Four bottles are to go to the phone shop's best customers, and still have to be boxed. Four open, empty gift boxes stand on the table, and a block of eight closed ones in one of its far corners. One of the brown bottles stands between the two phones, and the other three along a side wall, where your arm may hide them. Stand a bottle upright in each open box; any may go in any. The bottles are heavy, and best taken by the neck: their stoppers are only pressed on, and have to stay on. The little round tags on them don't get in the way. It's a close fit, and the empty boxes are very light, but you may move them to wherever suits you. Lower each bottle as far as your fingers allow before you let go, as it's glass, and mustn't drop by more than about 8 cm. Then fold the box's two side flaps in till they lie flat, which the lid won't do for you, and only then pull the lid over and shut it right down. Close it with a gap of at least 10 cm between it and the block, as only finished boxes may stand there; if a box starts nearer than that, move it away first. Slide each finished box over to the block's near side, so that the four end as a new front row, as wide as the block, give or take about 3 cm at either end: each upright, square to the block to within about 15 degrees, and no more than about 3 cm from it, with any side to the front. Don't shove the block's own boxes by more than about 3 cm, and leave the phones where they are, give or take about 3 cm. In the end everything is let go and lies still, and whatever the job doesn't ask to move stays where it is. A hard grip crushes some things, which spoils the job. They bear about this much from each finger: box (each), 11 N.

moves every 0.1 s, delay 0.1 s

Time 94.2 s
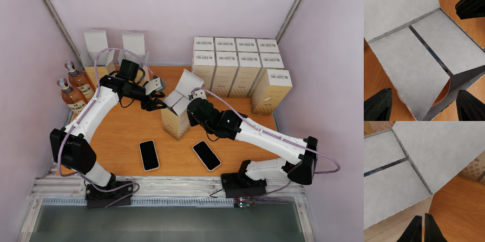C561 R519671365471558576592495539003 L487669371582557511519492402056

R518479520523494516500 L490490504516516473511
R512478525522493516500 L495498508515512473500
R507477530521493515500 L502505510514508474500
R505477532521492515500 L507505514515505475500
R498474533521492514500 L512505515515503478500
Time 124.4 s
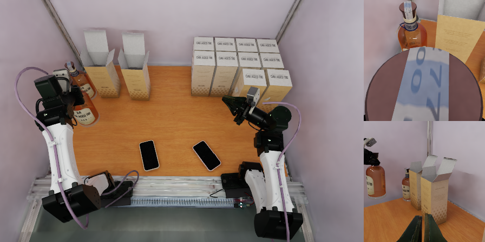C561 R542643357414490550550501587003 L396654372475552582596504527033

L508428502524501510490
L513421501525502509490
L510426501525501509490
L518419501526503509490
L514424502526502508490
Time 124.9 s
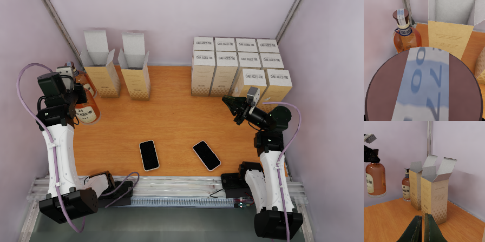C561 R542643357414490550550501587003 L402650372477550583597507523033

L508428501525500507490
L500433500525498507490
L507427499525499507490
L519418499526501508490
L518418499526501508490
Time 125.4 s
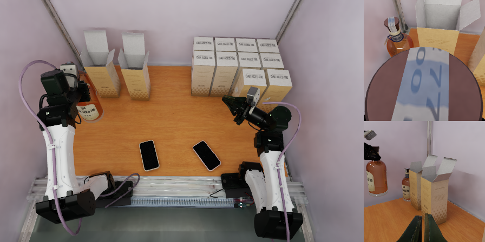C561 R542643357414490550550501587003 L406646373479549585598509519033

L511423500527501506490
L510425500526500505490
L503433500524498505490
L514424499526500505490
L511426501526500504490
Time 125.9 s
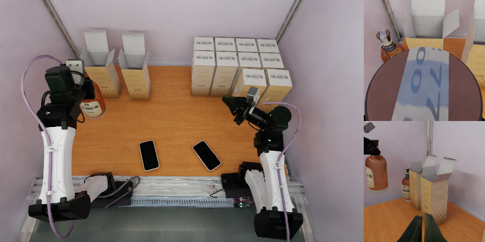C561 R542643357414490550550501587003 L414639372483546587598512513033

L517422501526501504490
L520419502526501504490
L514426502525499504490
L506433502525498502490
L507432501525498501490
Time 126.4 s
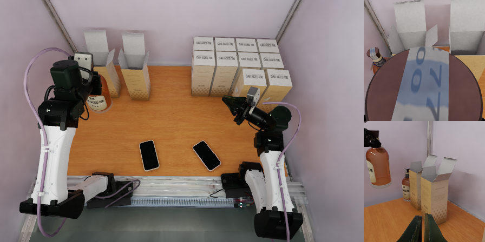C561 R542643357414490550550501587003 L424630373489541591599515505033

L513426502525498502490
L512426502525498501490
L515424502526500500490
L514428508526500500490
L517429514525500501490
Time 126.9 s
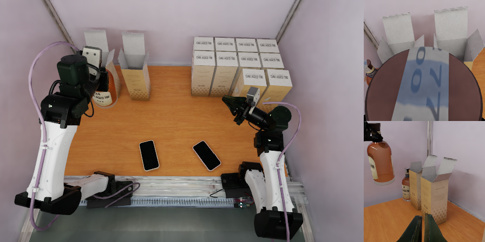C561 R542643357414490550550501587003 L432624374493539592598519500033

L520435525524500501490
L521440532523501500490
L516443535523500500490
L514441537524500500490
L515436537526501499490
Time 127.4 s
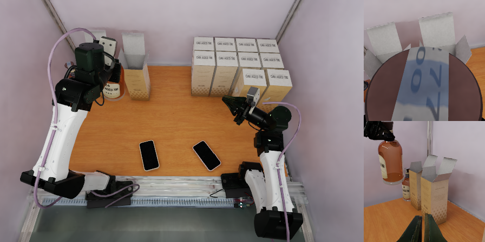C561 R542643357414490550550501587003 L442625384497541591597523493033

L509431525528500498490
L504429514529499496490
L506429515528500496490
L511430522527501497490
L510430521527501497490
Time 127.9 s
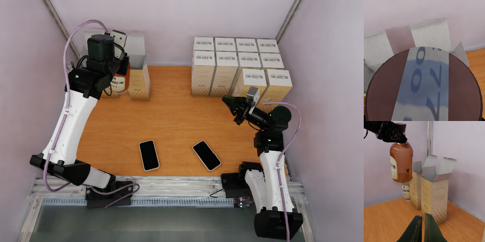C561 R542643357414490550550501587003 L446626394498541591596526490033

L515435527526502497490
L515438526525502497490
L515434526525503497490
L515432523526503496490
L509432514526502496490
